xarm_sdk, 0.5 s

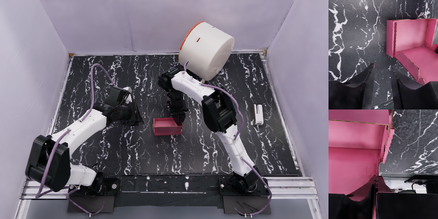R 260 -48 65, -33 -9 -94, 14 -99 4, 2. L 261 132 99, 43 -40 -81, 4 -89 46, 25. Camera -194 11 966, 51 1 -86, 0 -100 -1
right.set_servo_cartesian([259.5, -48.2, 64.9, 177.6, 20.0, 7.3])
right.set_gripper_position(14)
left.set_servo_cartesian([260.5, 131.7, 99.3, 150.3, -21.3, 14.6])
left.set_gripper_position(228)

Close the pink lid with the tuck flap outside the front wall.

right.set_servo_cartesian([284.5, -60.6, 67.3, 181.2, 15.1, 12.0])
right.set_gripper_position(739)
left.set_servo_cartesian([260.6, 131.6, 99.3, 150.3, -21.3, 14.6])
left.set_gripper_position(0)
